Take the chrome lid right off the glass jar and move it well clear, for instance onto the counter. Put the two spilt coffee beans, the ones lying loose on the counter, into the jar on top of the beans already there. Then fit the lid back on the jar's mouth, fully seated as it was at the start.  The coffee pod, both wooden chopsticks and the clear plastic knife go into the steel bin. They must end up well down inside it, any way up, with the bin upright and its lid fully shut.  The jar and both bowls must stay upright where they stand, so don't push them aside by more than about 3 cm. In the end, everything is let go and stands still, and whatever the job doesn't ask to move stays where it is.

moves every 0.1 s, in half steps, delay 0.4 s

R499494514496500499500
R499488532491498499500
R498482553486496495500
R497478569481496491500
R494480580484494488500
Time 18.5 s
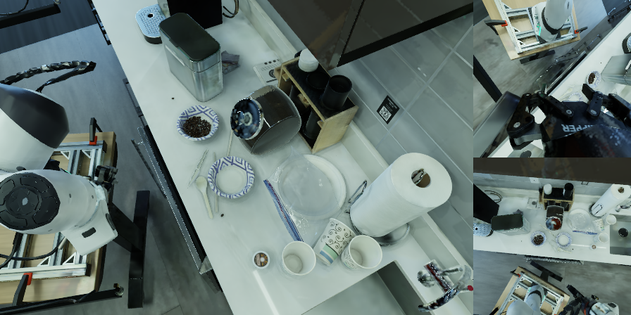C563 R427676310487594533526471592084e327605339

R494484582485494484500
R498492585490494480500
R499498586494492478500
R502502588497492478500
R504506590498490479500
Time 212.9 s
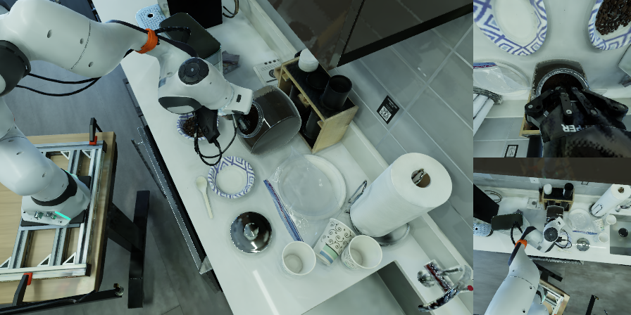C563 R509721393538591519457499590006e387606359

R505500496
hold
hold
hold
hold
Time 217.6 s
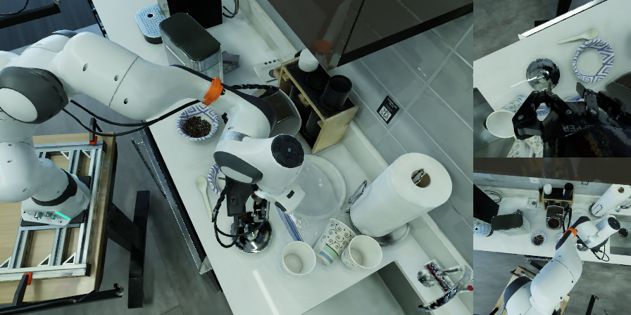C563 R513724321483598503496496600061e414622352

R511510468494512515500
R509508474494510515500
R507506478493510512500
R507504478493512512500
R504504478493512512500
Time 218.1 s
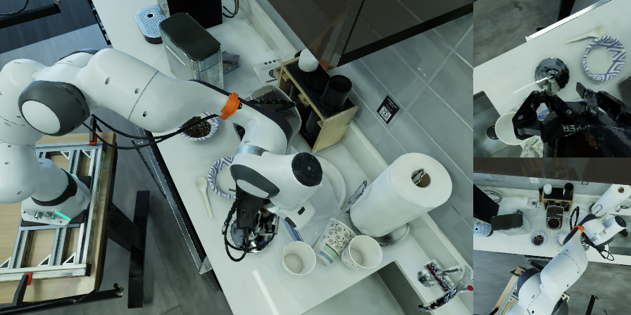C563 R515726315477597503499497600061e421628350

R503504480493512512500
R502502484495510511500
R500500490494510508500
R499498494494510508500
R497498498495510506500
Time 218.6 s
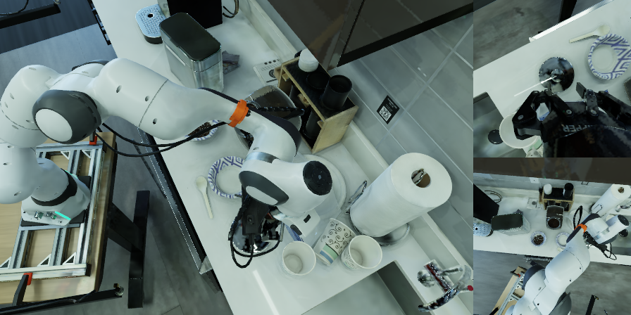C563 R517727312473596502501498600061e424633348

R497496498495508506500
R495498496495508506500
R495498496495508506500
R496500495496504505500
R498500493
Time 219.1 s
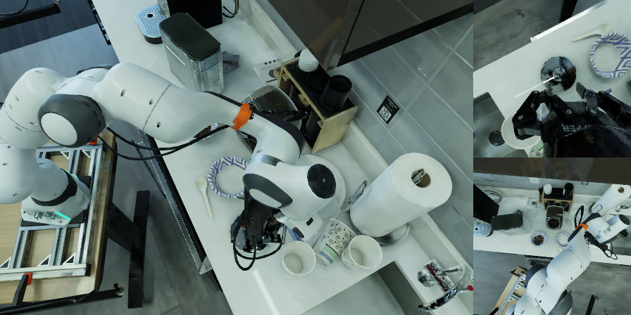C563 R517728311472596502502498600061e426635348

R499500494
R498498496
R497498498
R497498498
R497498498
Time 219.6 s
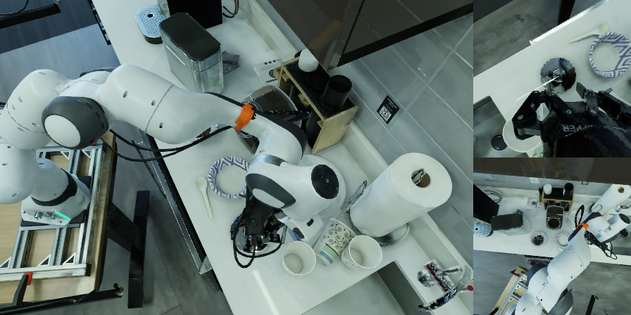C563 R517728311470595502505499600061e427636347

R497498498
hold
hold
hold
hold
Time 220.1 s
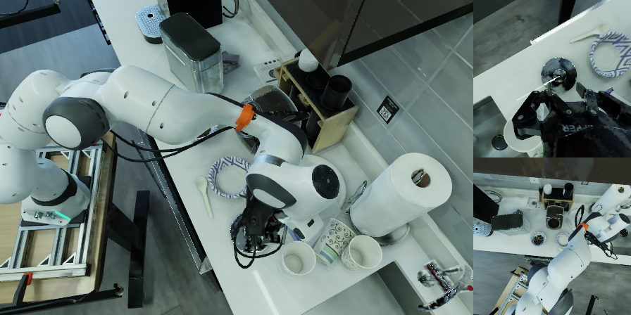C563 R517728310470595502505500600061e427636347

R489514502
R480530500
R473546500
R474552498
R478548499
R483540500
R487532501499498494500
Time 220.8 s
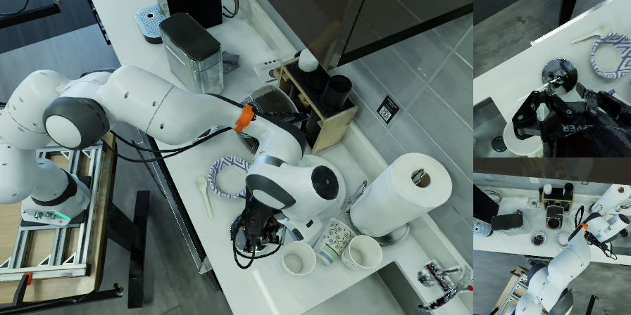C563 R515730310468595502505500600061e427636348

R490528500500498493500
R493520500502498494500
R492518501502498494500
R494518501502498494500
R496516502502496494500
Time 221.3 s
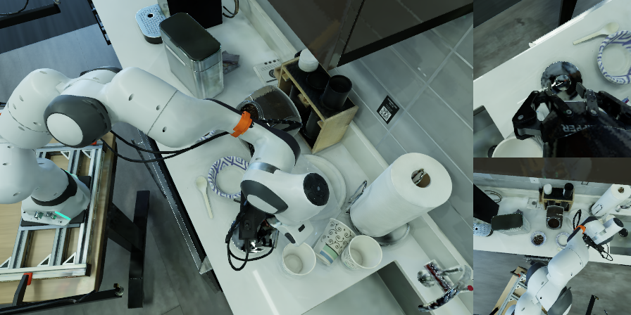C563 R512737310467595501506501600061e427636349

R496516502502496494500
R496516502502496494500
R497512500502496494500
R499510502502498494500
R500506500502498494500
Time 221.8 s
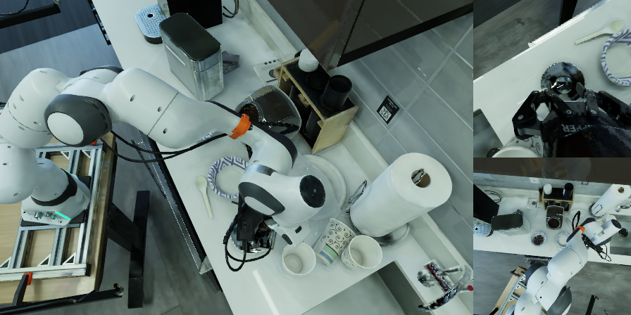C563 R511740310467594501506501600061e427636349

R502506501502498494500
R502506501502498494500
R502506501502498494500
R500504503502498494500
R498500503
R498498506
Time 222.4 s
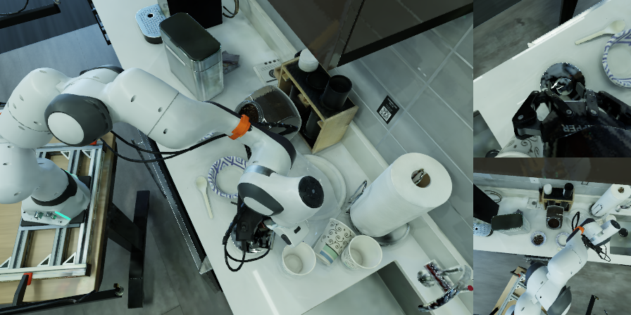C563 R511741309467595500506501600061e427636349

R499496504
R500496503
hold
hold
hold
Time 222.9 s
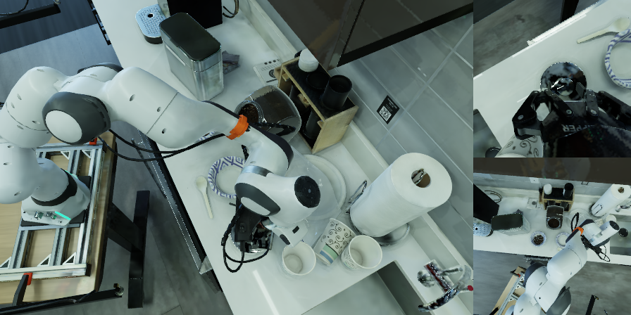C563 R510741310469595500504501600061e426635350

R501502498500500500460
R502502497500500500460
R502502497500500500460
R501502496500500500460
R501502496499500502460
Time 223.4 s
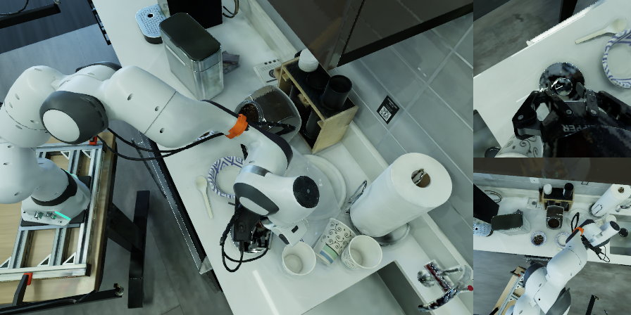C563 R510741310470595502505500600057e425635350

R502502497499500502460
R501502498499500502460
hold
hold
hold
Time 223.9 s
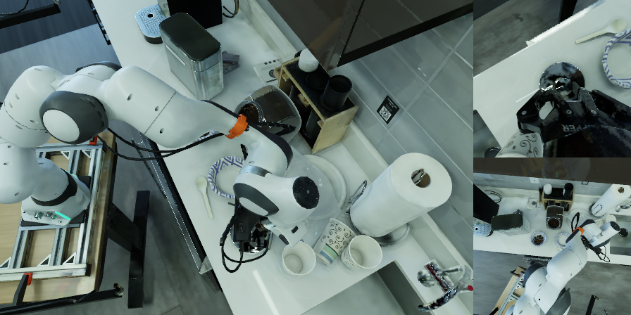C563 R510741310470595502505500600042e425635350

hold
R501490498
R501480498
R501456498
R500436500
R498424503
R494422505
R491438506
R486456505
R485472504
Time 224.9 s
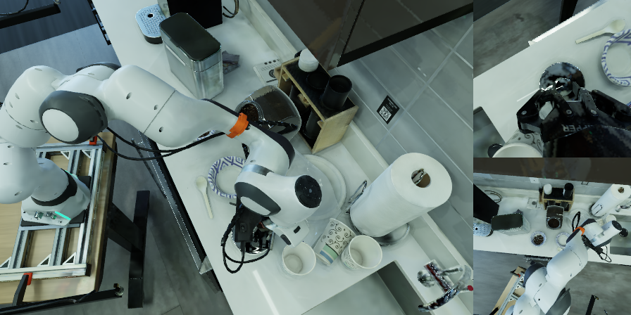C563 R512736309470596501505500600042e425634349

R483480503
R483480503
R484480501
R486482502
R490484503
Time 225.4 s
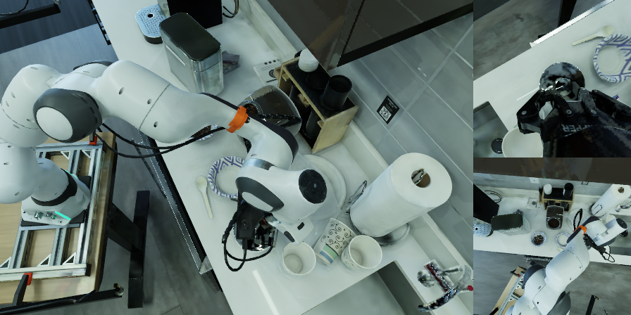C563 R513731310471596502505499600042e424633349

R493490502
R496498502
R496504502
R498506503
R498506503
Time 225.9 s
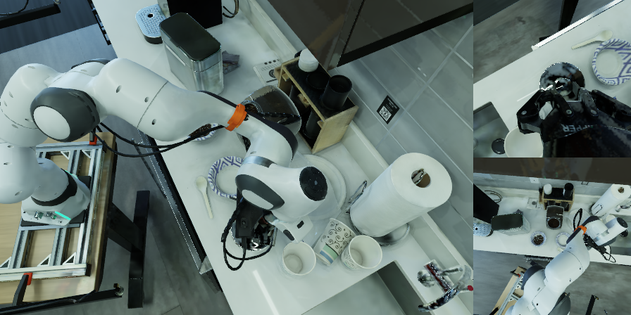C563 R511728309469595501504500600042e423632349

R500504503
hold
hold
hold
hold
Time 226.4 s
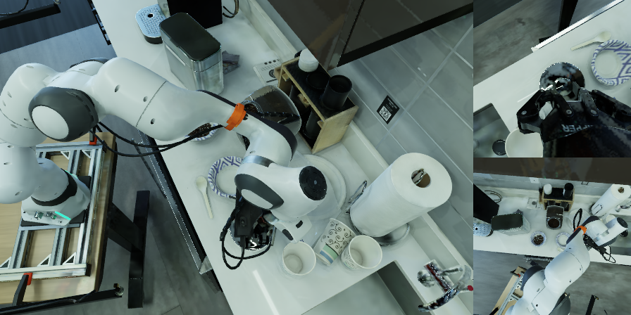C563 R510729310469595501505500600042e423631349

hold
R504502498
R504502498
R504502498
R498490513501496491490
R492478529502492487490
R482466549506488482490
R473454564508486479490
R467452570509484477490
R461452571509482477490
R459456567509482477490
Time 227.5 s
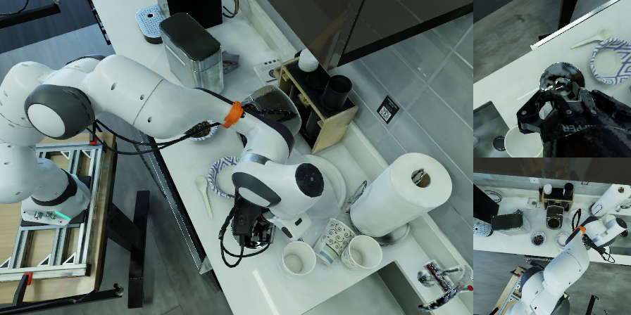C563 R511726314475597501503500600042e418626350

R458458564509482477490
R458460561509482477490
R461462561509484477490
R461462561508484476490
R464462560508484476490
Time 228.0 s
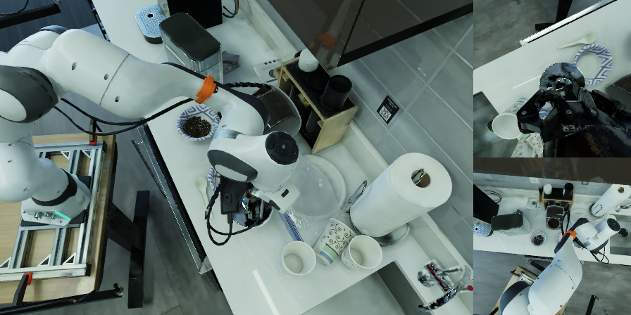C563 R508719326488599503494496600042e405615351

R465462561508486476490
R467462562508488476490
R470464562508488476490
R471464563509488477490
R473466564509488477490
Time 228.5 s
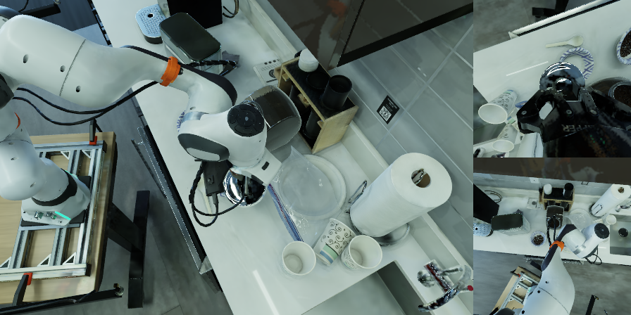C563 R503712341503600506482494598042e389605347

R476466564508490476490
R478468563508490476490
R480470565507490478490
R483472564507490478490
R486474564505490479490
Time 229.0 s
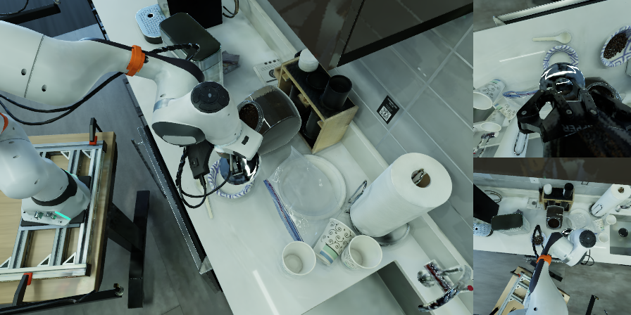C563 R499707353516598511473494596042e377601341

R491478563505490479490
R496482564504490481490
R501486563503492482490
R505490561502494484490
R506496539503496490490
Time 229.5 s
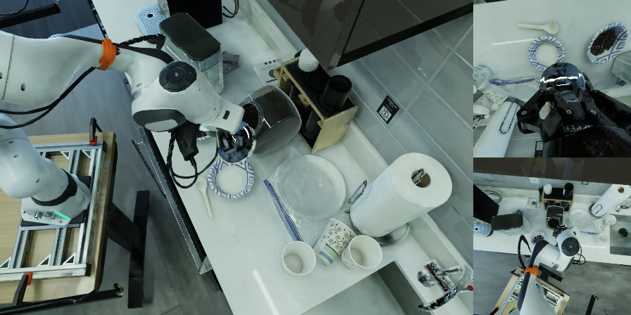C563 R495702368529594516463496593042e369600336

R513502529501498491490
R519508521500498493490
R523510519
R524512518500500497490
R529518508
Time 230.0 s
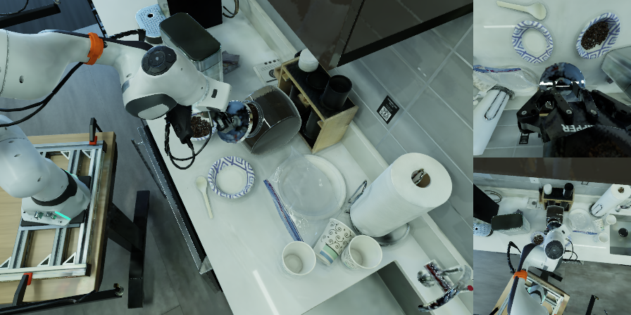C563 R494700382537591520457498590042e366599335

R532520504
R536524499
R538524498500504500490
R538524498
R541522498
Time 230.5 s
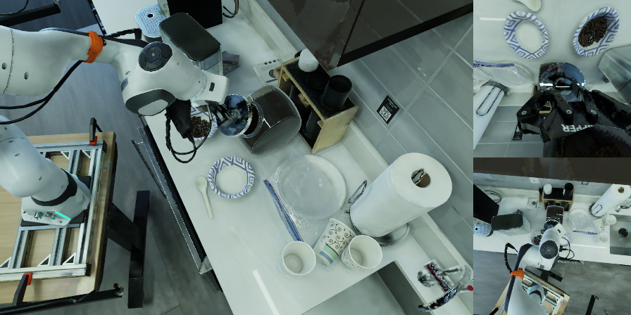C563 R494700386539590521454499589042e367599336

R539516494
R537510490
R535506489
R534506488
R532506486
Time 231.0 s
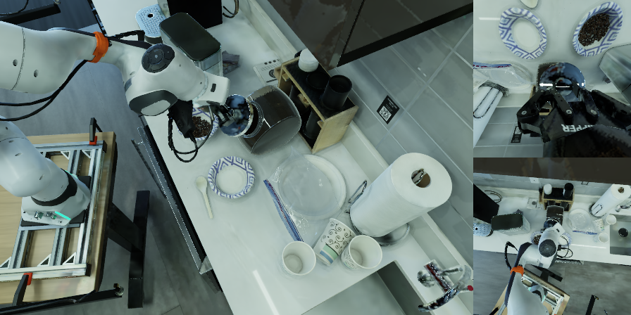C563 R495703388540589521455499589042e370599339

R532506486
R528506488
R520506493
R511504498
hold
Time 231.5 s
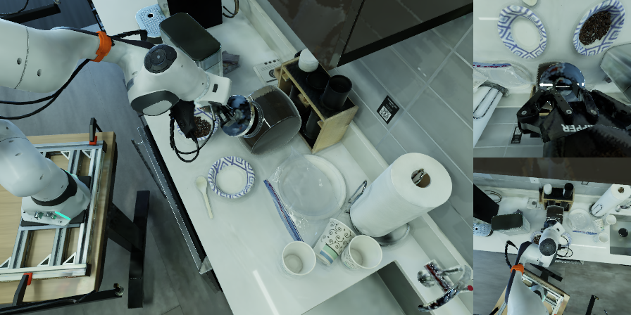C563 R497704388540589521455499590042e371600340

hold
R494498498
R494498498
R494498498
R493498500
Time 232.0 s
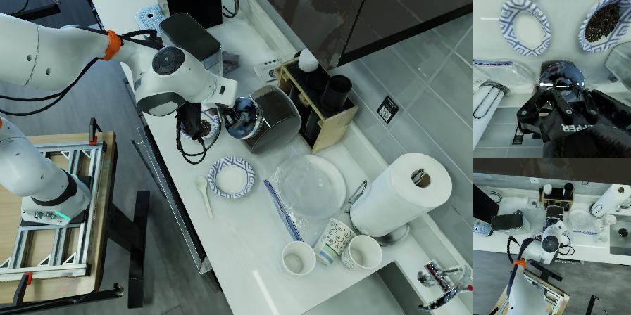C563 R500705387540589520456500590042e374600342

R493498500
R493498500
R493498500
R493498500
R494502501
R496508502
R500512503
R505514506
R510516507
R515520506
R515518503
R516516502
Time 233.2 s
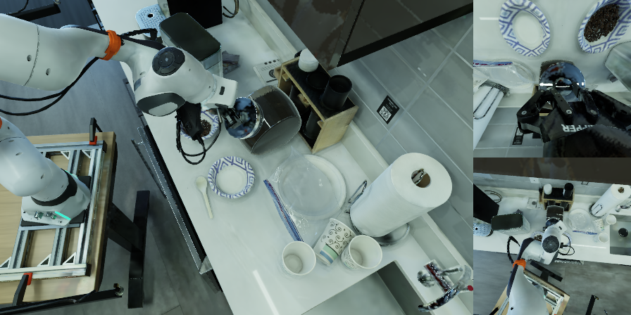C563 R500705387540589521456499590042e374600342

R519510501
R519508501
R520504503
R523504502
R525502503
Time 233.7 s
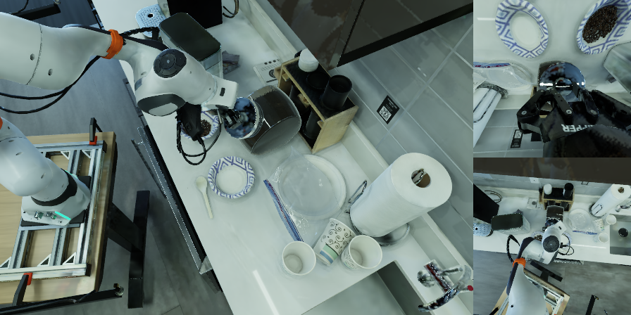C563 R500706388539590521455498589042e374600343

R522502504
R522500504
R521500505
R521502505
R518502506
R518506506
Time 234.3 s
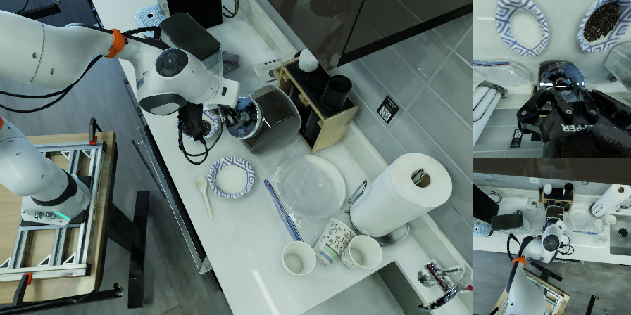C563 R501706388539590521455498589042e375600344

R520510507
R520512507
R521514508498502496490
R521516508499502494490
R521518508501502491490
R520516507500502490490
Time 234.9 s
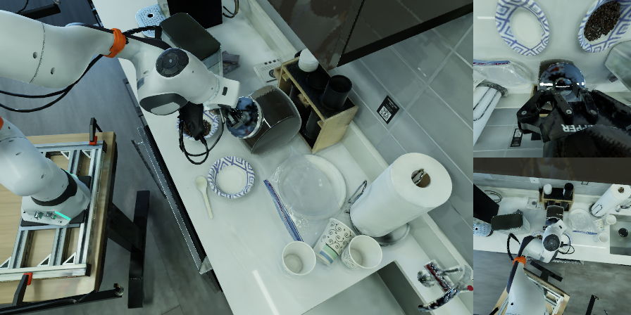C563 R501706388539589522455498589042e375600344

R514514505501502488490
R512512504501500488490
R508510503503500490490
R508508503503500490490
R506508502503502490490
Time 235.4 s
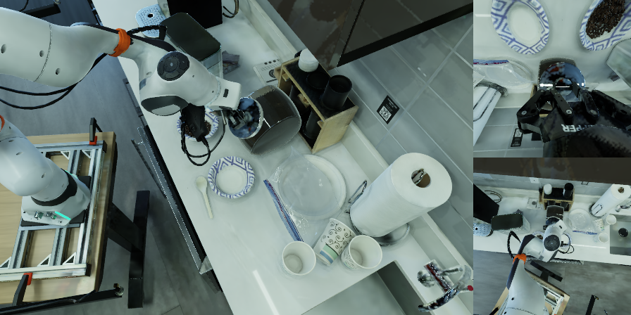C563 R503708389542588522456498590042e377601346

R508510503500502490490
R508512503499502492490
R508510503
R508510503
R508510503
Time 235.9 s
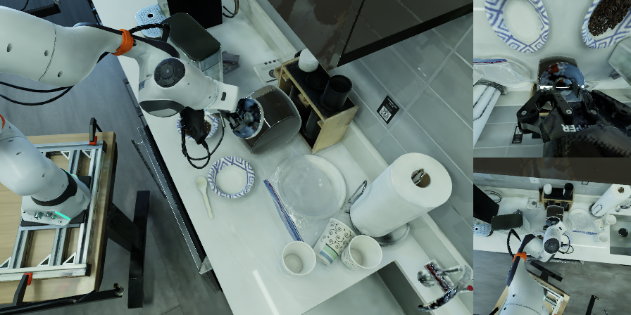C563 R504709389546586525456498590042e377601347

R508510503
R508510503
R508510503
R508508503
R506508502
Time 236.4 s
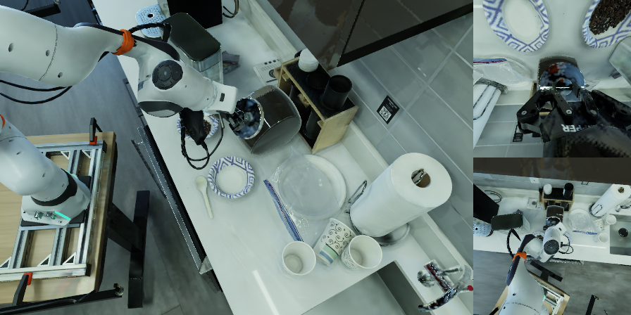C563 R504709389546585525456498590042e377601347

R506508502
R506508502
R504506501
R504506501
R504506501
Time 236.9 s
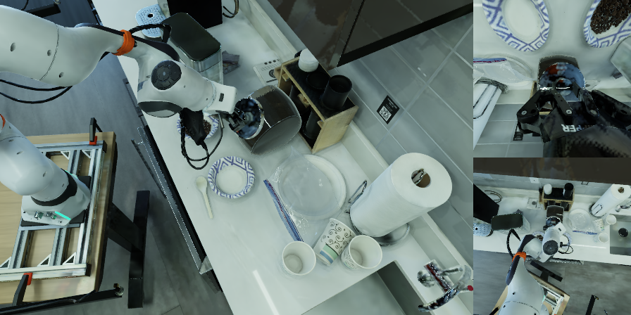C563 R504709389548585524456499590042e378601348

R504506501
R504506501
R504506501
R504506501
R504506501
R504506501
R504506501499500502519
R504506501499500502519
R504506501499500502519
R504504501500500500512
hold
R500494500
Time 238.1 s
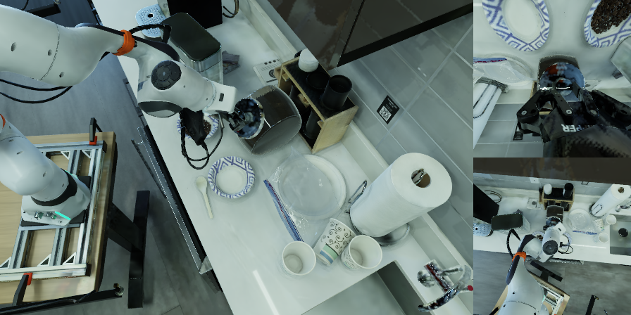C563 R504709389548585524456499590049e378601348

R498492499
R497494500
R496496499
R496496499
R496496499
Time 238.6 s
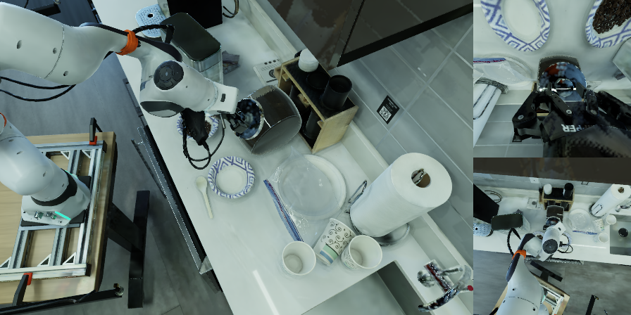C563 R505711390548585523456500590061e379602349

R496496499
R485478494
R472460487
R455432477
R435412470
R428416470501500506500
R428426473502502507500
R444458479501502506500
